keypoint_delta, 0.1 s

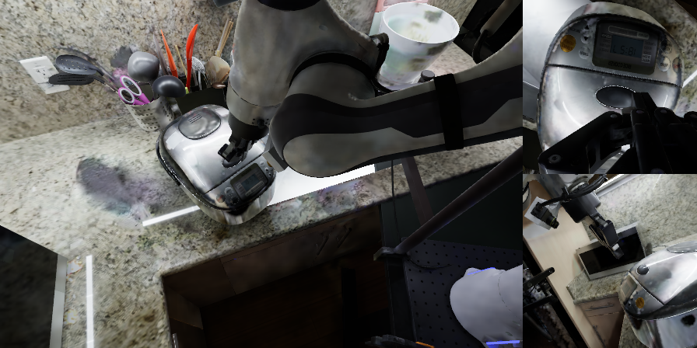R -42 457 341, -19 97 13, -61 -1 -80, 0. Camera 876, 0 84 54, 100 0 0

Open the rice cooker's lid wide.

R491501512501498509495498503
